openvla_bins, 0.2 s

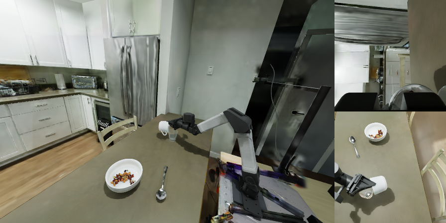R 3 80 875, -59 -19 78, 6 96 28, 5. Camera 532, 8 -94 -34

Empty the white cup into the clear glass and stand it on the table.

133 131 128 128 123 140 0
